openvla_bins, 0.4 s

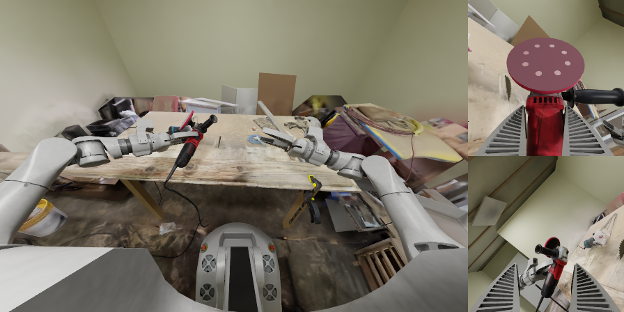R 125 -85 538, -92 -36 17, 11 19 98, 91. L -200 -91 624, 72 -22 66, 61 -27 -75, 64. Base. Camera 552, 0 -74 -67

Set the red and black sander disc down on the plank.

128 128 128 128 128 128 197 197 115 110 138 185 105 49 128 128 128
